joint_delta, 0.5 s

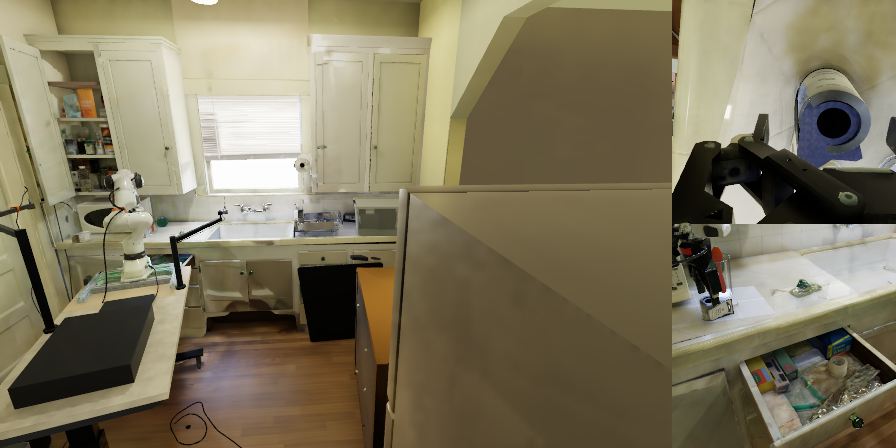R joints 9 33 1 -97 -1 130 102, 660 120 253, -2 0 -100, 100 -4 -2, 84. Camera -2189 -565 1070, 90 -33 -30, -35 -94 0

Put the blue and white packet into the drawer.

R502535497499495548513496
